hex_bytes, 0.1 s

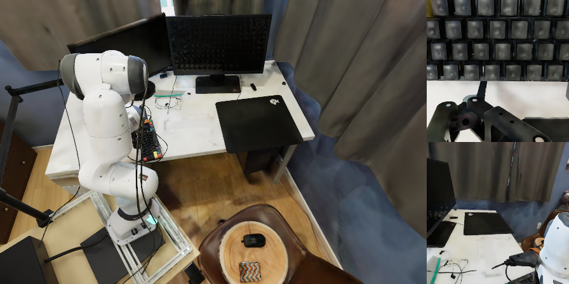R -427 1021 724, 0 100 2, 35 2 -94, 88. Camera 1039, 0 81 58, 100 0 0

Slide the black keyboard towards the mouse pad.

8667EA802802805880010
